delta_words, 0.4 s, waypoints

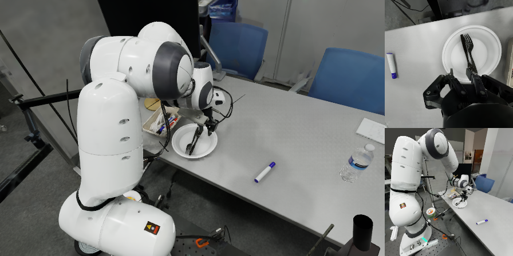R 2 774 733, 2 100 -2, -78 3 63, 46. Camera 866, -6 71 70, 100 8 0

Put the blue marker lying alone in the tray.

R right 138 down 5 near 103 tipaway 1 cw 7 tipleft 1 open 1
